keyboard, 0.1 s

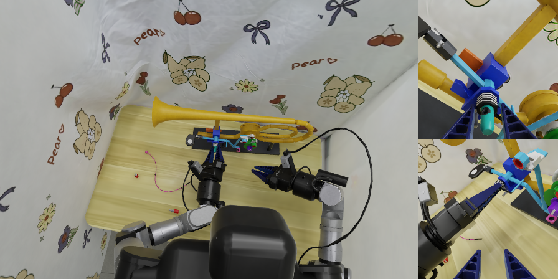R 190 1070 363, -83 30 47, 56 47 69, 25. L 41 1118 470, 11 -1 99, 72 -69 -9, 28. Camera 1292, 1 91 41, 100 -1 0

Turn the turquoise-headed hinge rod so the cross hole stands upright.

R> x1 L> a1 s5 x1
